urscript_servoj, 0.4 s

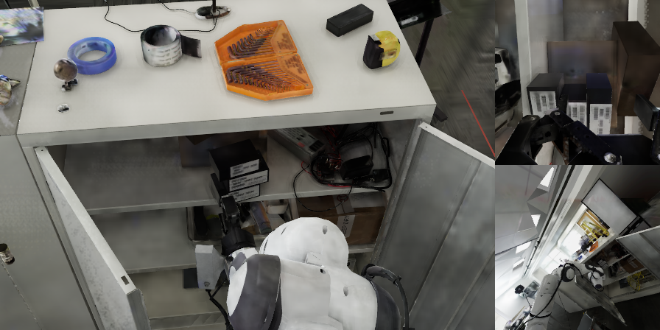R joints 3 63 18 -95 152 122 -94, 728 333 -209, 80 60 -7, 8 2 100, 77. Camera -28 6 855, 63 22 -75, 34 -94 0
servoj([0.0437, 1.0982, 0.3179, -1.6572, 2.6587, 2.1325, -1.6409])
rq_move(33)

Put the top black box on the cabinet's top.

servoj([0.0039, 1.1265, 0.3629, -1.6349, 2.6780, 2.1496, -1.7170])
rq_move(32)
